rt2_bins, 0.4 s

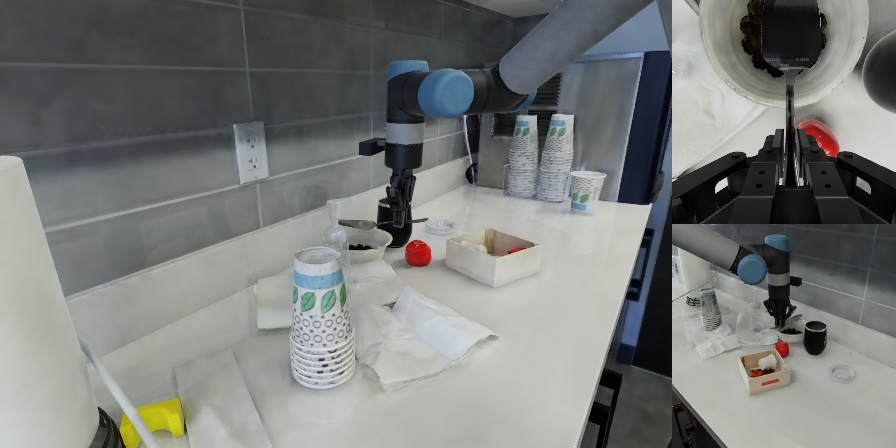R 634 -69 114, 3 2 -100, 43 -90 0, 10. Camera 80 529 368, 75 -58 -31, -62 -78 -4

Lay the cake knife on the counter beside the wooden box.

0 128 128 128 127 128 128 255
